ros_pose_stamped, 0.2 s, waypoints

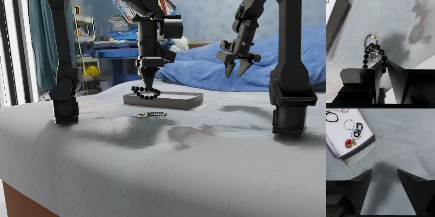R 362 -199 127, 25 23 -94, 67 -74 0, 59. L 91 73 104, 0 0 -100, -91 -41 0, 10. Camera -605 -127 172, 96 21 -19, 22 -98 -1
right_pose: {position: {x: 0.3624, y: -0.1993, z: 0.1269}, orientation: {x: -0.920, y: -0.354, z: -0.158, w: 0.062}}
right_gripper: {position: 0.0590}
left_pose: {position: {x: 0.0913, y: 0.0735, z: 0.1038}, orientation: {x: -0.840, y: 0.542, z: -0.001, w: 0.002}}
left_gripper: {position: 0.0096}

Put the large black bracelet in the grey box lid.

right_gripper: {position: 0.0592}
left_pose: {position: {x: 0.0937, y: 0.0734, z: 0.1080}, orientation: {x: -0.840, y: 0.542, z: -0.001, w: 0.002}}
left_gripper: {position: 0.0000}
